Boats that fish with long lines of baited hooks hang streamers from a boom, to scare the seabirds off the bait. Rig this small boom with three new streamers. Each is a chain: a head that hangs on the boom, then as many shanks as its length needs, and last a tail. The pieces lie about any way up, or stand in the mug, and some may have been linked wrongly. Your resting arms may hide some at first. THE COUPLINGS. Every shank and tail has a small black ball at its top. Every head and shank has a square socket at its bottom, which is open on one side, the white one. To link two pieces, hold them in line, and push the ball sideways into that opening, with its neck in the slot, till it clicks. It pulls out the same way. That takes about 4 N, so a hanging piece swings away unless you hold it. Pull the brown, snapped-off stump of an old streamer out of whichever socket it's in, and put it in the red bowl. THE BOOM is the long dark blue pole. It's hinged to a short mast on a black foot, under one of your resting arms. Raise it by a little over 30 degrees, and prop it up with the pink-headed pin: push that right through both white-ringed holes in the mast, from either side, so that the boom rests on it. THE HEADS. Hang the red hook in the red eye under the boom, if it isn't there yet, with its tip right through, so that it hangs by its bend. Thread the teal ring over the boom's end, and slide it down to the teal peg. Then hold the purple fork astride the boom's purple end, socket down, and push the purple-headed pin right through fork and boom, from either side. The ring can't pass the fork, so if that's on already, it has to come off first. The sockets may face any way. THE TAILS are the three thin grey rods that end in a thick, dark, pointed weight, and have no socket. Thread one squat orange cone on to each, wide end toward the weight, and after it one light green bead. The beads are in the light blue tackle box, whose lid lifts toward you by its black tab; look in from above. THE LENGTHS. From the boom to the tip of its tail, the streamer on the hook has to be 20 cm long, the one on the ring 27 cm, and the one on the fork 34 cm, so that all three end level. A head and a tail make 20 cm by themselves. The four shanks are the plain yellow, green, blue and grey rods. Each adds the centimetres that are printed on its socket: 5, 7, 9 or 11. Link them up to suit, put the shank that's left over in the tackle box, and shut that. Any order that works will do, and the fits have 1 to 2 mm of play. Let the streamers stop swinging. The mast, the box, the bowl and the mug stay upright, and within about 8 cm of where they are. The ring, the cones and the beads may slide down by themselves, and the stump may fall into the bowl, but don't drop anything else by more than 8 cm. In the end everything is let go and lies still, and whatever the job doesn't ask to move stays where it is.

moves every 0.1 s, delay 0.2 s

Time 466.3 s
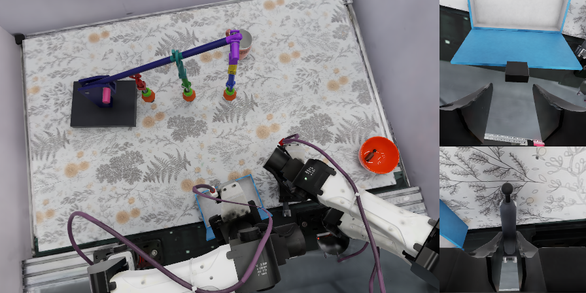C580 R547714253500600500600500503015 L509679233489597522590501544052

L458498549501478496500
L457502550501477496500
L457504551501477497500
L457506550502477497500
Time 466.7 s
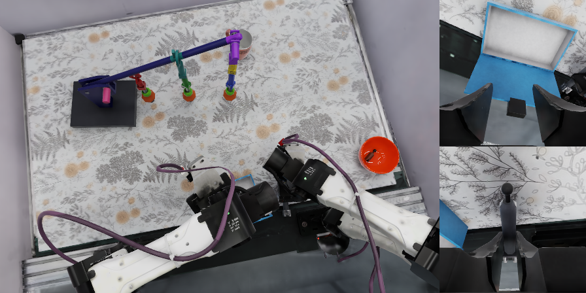C580 R547714253500600500600500503015 L496680249484597518576500565052

L457506550502477497500
L457505550502477497500
L457504551502478497500
L458505548501479498500
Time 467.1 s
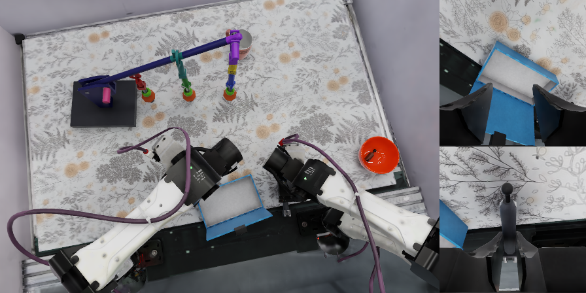C580 R547714253500600500600500503015 L482683265480597513555500584052

L460508545500480499500
R501499500500496500490 L467508539500484500500
R502498501500492500490 L474504536501487499500
R503495502500484500490 L482500527502491499500
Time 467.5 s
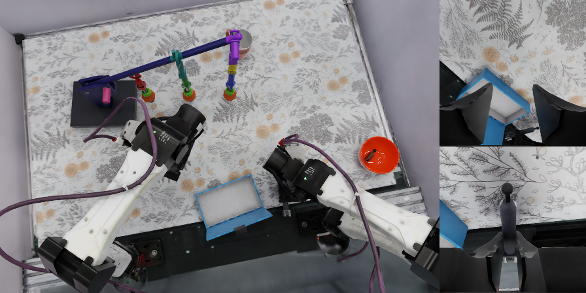C580 R547714253500600500600500503015 L468686278476597507532501595052

R505494502500476499490 L487498521502494498500
R503491503499468498490 L493497514502497498500
R503489504499462497490 L496497510502498498500
R497487505499458497490 L499496508
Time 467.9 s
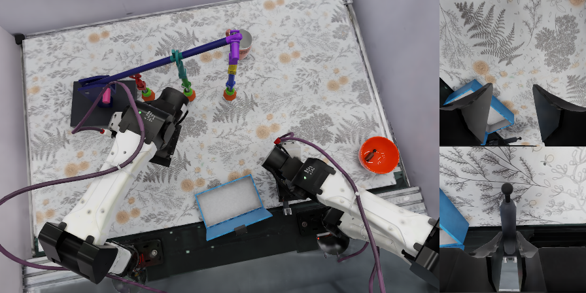C580 R546712255498600501599502515015 L463687284476597505524501597052

R493486505499456498490 L500496507
R487487504500455498490 L500496507
R483487503500454498490 L500496507
R477489501500454498490 L500497505
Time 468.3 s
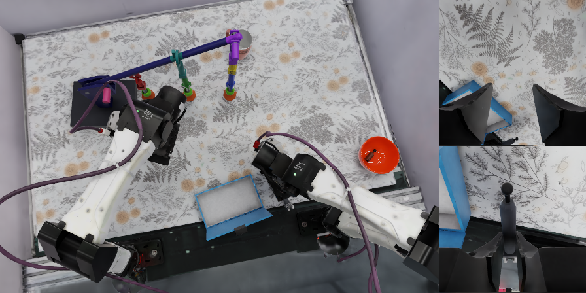C580 R542708258498600502587501550015 L463687285476597505523501597052

R474489500500454498490 L500499503
R470491498500454498490
R468492497500454498490
R463494494500456498490
